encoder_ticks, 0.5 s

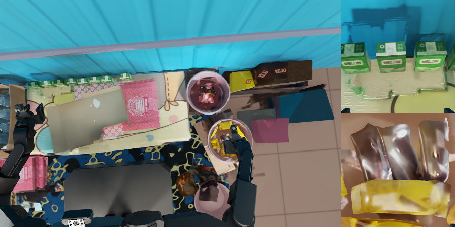R joints -5 81 34 -64 -79 25 54, 266 -640 80, 4 1 -100, 10 -100 -1, 67. L joints 33 -50 -43 102 54 35 -40, 534 324 201, 82 0 -57, -1 -100 -1, 59. Camera 342 -328 1377, 9 0 -100, -8 -100 -1
1986,2970,2438,1316,1149,2338,2668,67,2426,1479,1558,3204,2667,2448,1592,59

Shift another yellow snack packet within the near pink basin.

1998,2966,2449,1320,1163,2343,2665,66,2426,1479,1558,3204,2667,2448,1592,60
